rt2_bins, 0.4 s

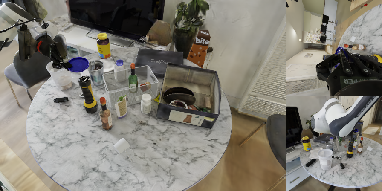R 464 144 279, -6 -96 -28, -19 29 -94, 9. Camera 133 -467 742, 58 41 -70, 60 -80 2

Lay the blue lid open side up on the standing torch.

0 127 128 117 122 133 133 255
